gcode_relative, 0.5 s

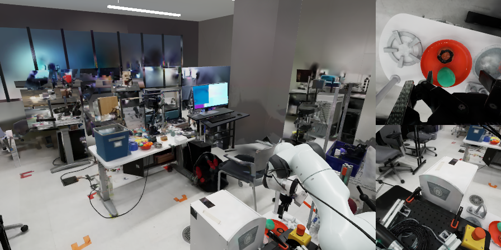R 487 -421 -190, 0 0 -100, -26 96 0, 88. Camera -160 690 781, 81 -50 -31, -53 -85 0

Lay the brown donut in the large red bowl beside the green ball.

M2
